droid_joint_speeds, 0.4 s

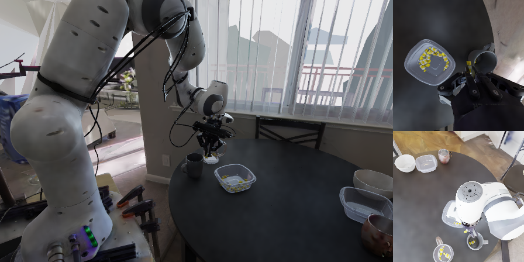R joints -6 33 20 -118 -6 145 -13, 554 155 139, -8 10 -99, -50 86 12, 14. Camera 21 -518 611, 53 76 -38, 82 -57 1

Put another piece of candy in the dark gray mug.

[0.34, -0.07, -0.11, -0.18, -0.20, 0.17, 0.43, 1.00]
